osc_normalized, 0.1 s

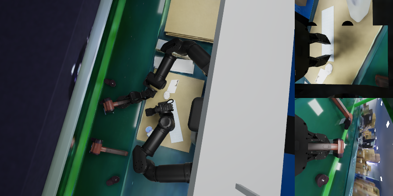R 538 -30 49, 79 44 -42, 49 -87 0, 31. L 188 -70 39, -26 -10 -96, 37 -93 0, 50. Camera 297 104 1308, 4 -17 -98, -98 -22 0

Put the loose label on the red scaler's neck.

[0.000, 0.000, 0.000, 0.000, 0.000, 0.000, 1.00, 0.000, -0.006, -0.017, 0.000, 0.000, 0.000, 0.51]
